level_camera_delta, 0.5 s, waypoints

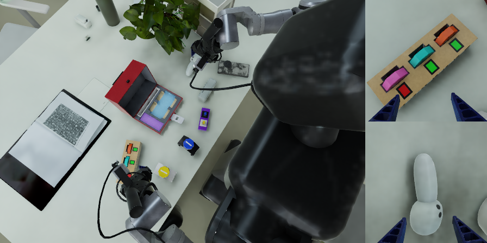R 69 826 549, -32 94 13, -84 -35 42, 55. L -204 817 16, -40 80 46, 75 -1 66, 61. Camera 918, 0 96 27, 100 0 0

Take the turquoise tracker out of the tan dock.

R497507501503495498499 L508508488496501497499
